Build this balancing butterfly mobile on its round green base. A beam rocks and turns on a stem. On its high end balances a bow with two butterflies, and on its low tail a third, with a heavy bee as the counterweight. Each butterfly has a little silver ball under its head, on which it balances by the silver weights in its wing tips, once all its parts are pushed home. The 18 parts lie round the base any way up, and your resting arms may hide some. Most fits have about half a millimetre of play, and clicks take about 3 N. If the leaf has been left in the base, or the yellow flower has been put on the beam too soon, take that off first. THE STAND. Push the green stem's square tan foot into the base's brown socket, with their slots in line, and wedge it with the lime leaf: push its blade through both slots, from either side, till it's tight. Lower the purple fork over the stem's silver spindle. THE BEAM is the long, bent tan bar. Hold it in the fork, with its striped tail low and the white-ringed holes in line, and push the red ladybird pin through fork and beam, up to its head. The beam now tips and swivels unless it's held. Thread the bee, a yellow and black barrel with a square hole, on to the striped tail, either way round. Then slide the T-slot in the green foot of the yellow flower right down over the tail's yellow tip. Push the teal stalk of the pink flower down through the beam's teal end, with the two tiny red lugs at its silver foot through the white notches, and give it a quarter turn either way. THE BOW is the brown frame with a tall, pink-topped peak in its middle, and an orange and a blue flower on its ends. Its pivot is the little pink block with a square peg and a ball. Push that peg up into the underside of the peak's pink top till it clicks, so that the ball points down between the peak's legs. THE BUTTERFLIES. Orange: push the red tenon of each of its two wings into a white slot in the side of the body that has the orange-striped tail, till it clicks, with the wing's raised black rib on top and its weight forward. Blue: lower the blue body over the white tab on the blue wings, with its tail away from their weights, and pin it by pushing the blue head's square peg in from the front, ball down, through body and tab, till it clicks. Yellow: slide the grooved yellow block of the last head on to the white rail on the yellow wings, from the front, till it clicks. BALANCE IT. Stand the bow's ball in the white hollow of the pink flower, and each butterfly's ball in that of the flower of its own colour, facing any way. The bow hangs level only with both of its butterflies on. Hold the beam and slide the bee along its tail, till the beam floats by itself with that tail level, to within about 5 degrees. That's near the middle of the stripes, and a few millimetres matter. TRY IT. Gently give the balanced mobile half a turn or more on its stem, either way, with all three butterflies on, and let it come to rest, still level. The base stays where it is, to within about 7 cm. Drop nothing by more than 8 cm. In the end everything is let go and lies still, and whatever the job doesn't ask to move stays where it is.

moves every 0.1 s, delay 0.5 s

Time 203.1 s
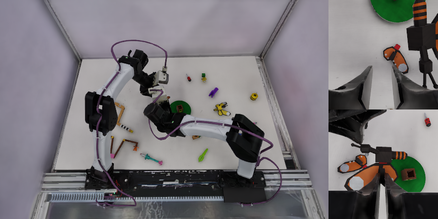C561 R497702374494541591598483514007 L481713392556583497491502400028

R546502510492502496493 L486513499504515513500
R544503509491502496493 L488512497503515513500
R545503510491503497493 L490510492502515513500
R544504510491503499493 L495508488501516513500
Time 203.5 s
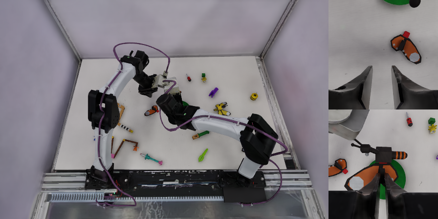C561 R509699379498544590598483510007 L478717394548588496480507402028

R542503511491503500493 L497507485500516512500
R538501511491503501493 L500506480499516512500
R531501510492502502493 L501506479498514511500
R524500509493502503493 L501505478498512510500
